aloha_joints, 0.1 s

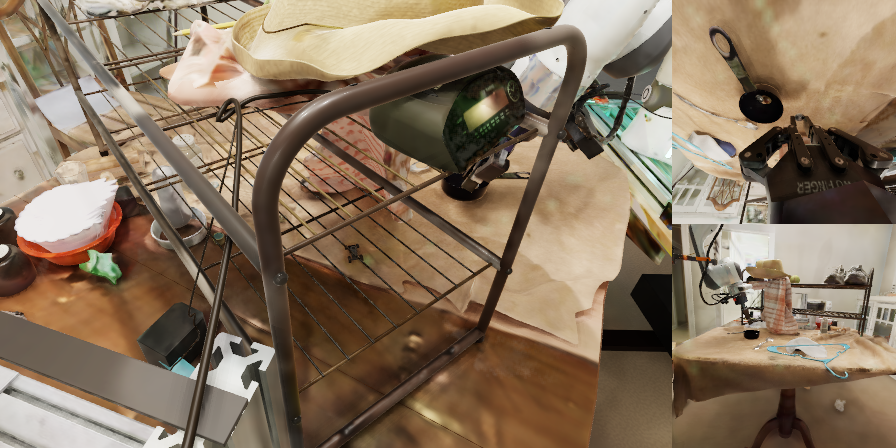R joints 41 14 -11 -139 -50 162 90, 465 268 81, 36 -10 -93, 22 98 -2, 17. Camera 661 892 496, 4 -76 -64, -100 -6 0
[0.721, 0.253, -0.188, -2.423, -0.877, 2.828, 1.570, 0.20]

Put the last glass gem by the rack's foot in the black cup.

[0.644, 0.159, -0.199, -2.534, -0.806, 2.872, 1.439, 0.00]
